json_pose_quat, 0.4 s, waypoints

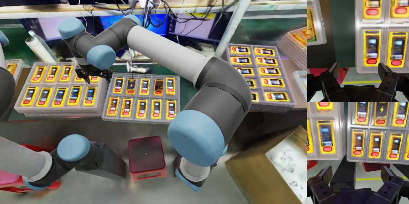R 282 207 303, 0 0 -100, -3 -100 0, 85. L 340 734 256, -1 0 -100, -3 -100 0, 68. Camera -171 -40 925, 48 -1 -88, -3 -100 0
{"right": {"position": [0.282, 0.207, 0.303], "rotation": [0.002, 1.000, -0.017, 0.000], "gripper": 0.085}, "left": {"position": [0.340, 0.734, 0.256], "rotation": [0.001, 1.000, -0.017, -0.003], "gripper": 0.068}}

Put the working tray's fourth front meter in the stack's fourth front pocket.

{"right": {"position": [0.281, 0.204, 0.309], "rotation": [0.001, 1.000, -0.018, 0.001]}, "left": {"rotation": [0.002, 1.000, -0.017, -0.003]}}
